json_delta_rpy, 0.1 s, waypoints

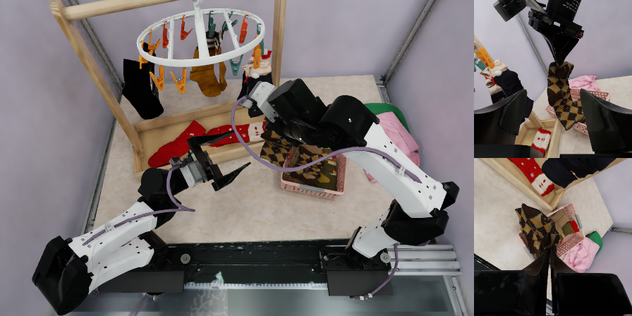R 254 -87 359, 66 24 -71, 68 -59 43, 4. L 200 43 347, 29 -87 40, -80 -45 -39, 83. Camera -158 16 955, 48 4 -88, 0 -100 -4

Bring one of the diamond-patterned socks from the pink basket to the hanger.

{"right": {"position": {"x": -12.0, "y": 38.8, "z": 10.8}, "rotation": {"roll": 14.8, "pitch": 10.0, "yaw": 0.9}, "grip": 0.00}, "left": {"position": {"x": 4.5, "y": -16.7, "z": -7.1}, "rotation": {"roll": 3.9, "pitch": -14.7, "yaw": 7.8}}}
